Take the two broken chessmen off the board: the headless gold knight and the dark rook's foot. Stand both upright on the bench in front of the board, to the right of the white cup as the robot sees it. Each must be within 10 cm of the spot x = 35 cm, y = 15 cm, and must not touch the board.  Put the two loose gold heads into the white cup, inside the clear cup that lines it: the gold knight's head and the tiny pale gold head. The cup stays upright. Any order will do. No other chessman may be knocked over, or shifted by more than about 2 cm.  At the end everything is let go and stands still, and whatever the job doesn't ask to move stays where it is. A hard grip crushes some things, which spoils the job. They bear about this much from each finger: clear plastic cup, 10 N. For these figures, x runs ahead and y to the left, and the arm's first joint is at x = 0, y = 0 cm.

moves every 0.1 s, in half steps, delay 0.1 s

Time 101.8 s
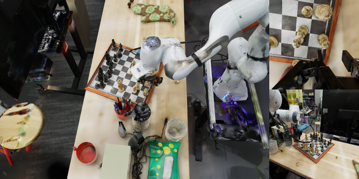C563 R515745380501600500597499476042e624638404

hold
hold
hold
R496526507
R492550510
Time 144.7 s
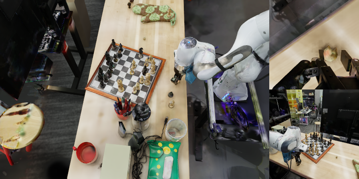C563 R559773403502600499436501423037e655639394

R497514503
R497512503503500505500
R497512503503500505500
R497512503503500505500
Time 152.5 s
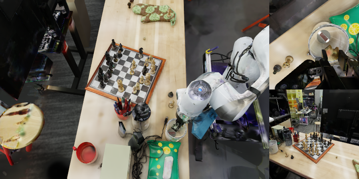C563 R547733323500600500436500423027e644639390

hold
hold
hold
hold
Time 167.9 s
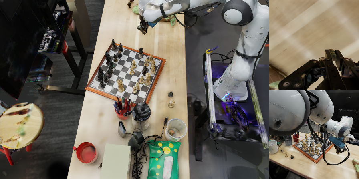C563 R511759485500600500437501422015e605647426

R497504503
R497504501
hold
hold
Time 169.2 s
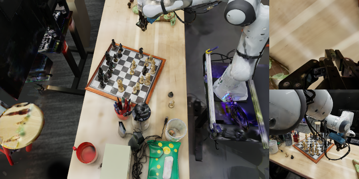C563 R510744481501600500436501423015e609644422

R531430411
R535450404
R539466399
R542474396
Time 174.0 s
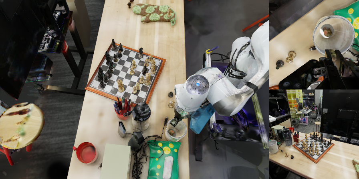C563 R546732327499600501436500423015e644638393

R504506474
R502506473
R503506478
R501506484
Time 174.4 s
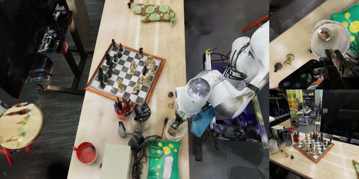C563 R546732324500600501436500423015e643638393

R499506489
R500506494
R499506496
R499508496
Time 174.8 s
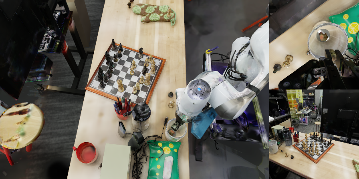C563 R546732323500600500436500423015e642638393

R499506496
R499504497
R496502499
R496500501
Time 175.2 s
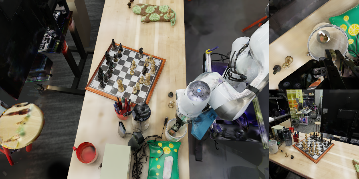C563 R547733322500600501437501423015e642638393

R495500503
R495500503
hold
hold
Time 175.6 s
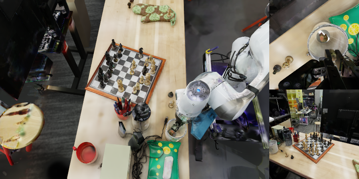C563 R546733323500600501436501423015e641638393

hold
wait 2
R500522500
R499546502
R501568503
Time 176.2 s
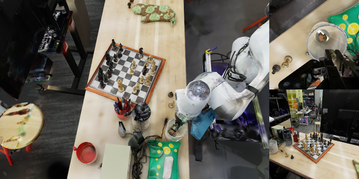C563 R546734322499600500436500423015e641638392

R503580505
R504570506
R504560506
R503550505
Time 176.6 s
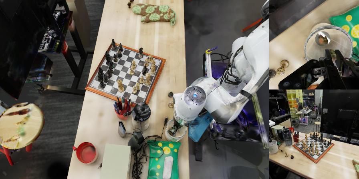C563 R546743322500600500437500422015e637638392

R503542505
R503538505
R504534506
R504526506
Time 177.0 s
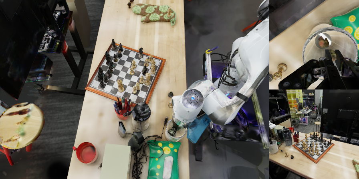C563 R545748322500600500437500422015e634638392

R504526506
R504524506
R504526506
R504524506
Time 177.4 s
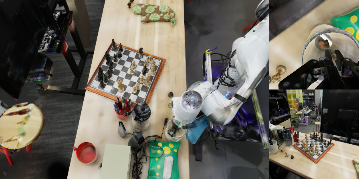C563 R545751322500600500437500422015e633638392

R504520506
R504514508
R504510508
R504508508
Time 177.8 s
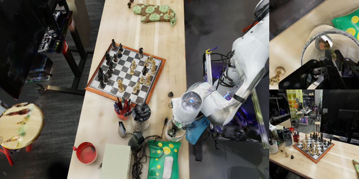C563 R545752322500600500437500422015e632638392

R504508508502502501514
R504508506502502501508
R503506503500502500508
R503502503
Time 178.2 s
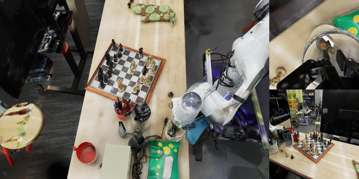C563 R546753323500600500436500423022e632638392

hold
hold
hold
hold
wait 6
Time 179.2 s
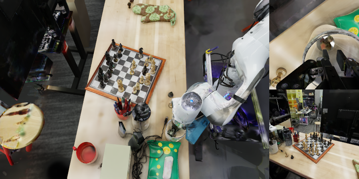C563 R546753323500600500436500423022e632638392

hold
hold
R502486501
R503470499
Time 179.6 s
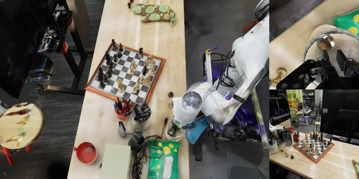C563 R546753323500600500435500424022e634638392

R503432499
R503398499
R504368499503496497527
R505350497503496497527
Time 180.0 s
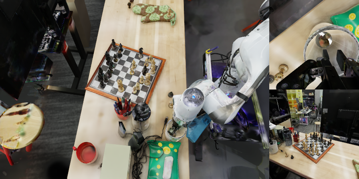C563 R545743323499600499435499424025e638638392

R507362498503496497540
R507378498501496496540
R506422500502496494540
R506458500500496494537
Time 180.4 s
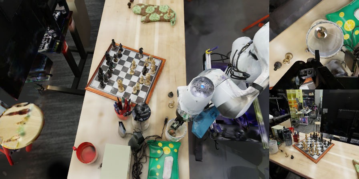C563 R545723323497600500435498424063e645638393

R504486499501496492529
R504496501501496492520
R504498501502496492511
R504498499502496492500
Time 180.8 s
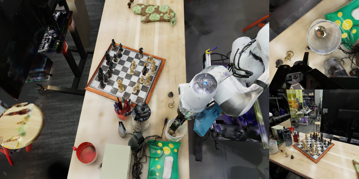C563 R546722323497600500435498424088e646638393

R501498498500496494500
R499498496
R497500497
R497500495
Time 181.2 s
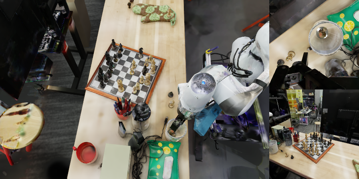C563 R546722323500600500436500423088e645638393

R499500497
hold
hold
hold
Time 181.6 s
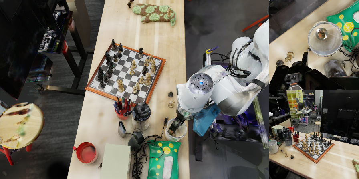C563 R546722323501600500436500423088e643638393

hold
hold
hold
hold
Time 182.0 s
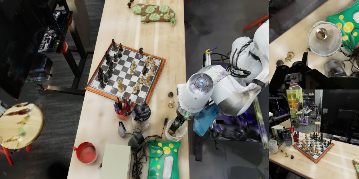C563 R546722323501600500436500423088e643638393

hold
hold
hold
hold
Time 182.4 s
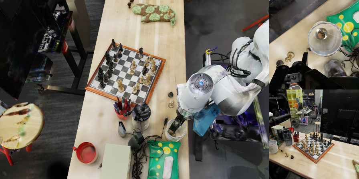C563 R546722323500600500436500423088e643638393

hold
hold
hold
hold
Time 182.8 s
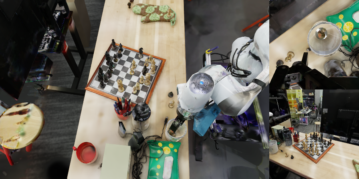C563 R546722323500600500436500423088e644638393

done
